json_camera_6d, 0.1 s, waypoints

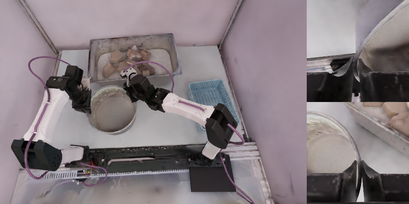R -122 -47 887, -63 -28 72, 71 -59 39, 8. L -309 42 857, 7 28 96, 100 -2 -7, 8. Camera 966, 1 -46 -89
{"right": {"position": [-0.122, -0.047, 0.887], "rotation": [-0.312, -0.759, -0.572, 0.709, -0.587, 0.392], "gripper": 0.008}, "left": {"position": [-0.309, 0.042, 0.857], "rotation": [0.005, -0.959, 0.284, 0.997, -0.016, -0.070], "gripper": 0.008}}

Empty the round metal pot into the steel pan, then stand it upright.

{"right": {"position": [-0.107, -0.065, 0.907], "rotation": [-0.298, -0.769, -0.566, 0.756, -0.552, 0.351], "gripper": 0.000}, "left": {"position": [-0.297, 0.019, 0.877], "rotation": [0.006, -0.976, 0.220, 0.991, -0.024, -0.135], "gripper": 0.000}}
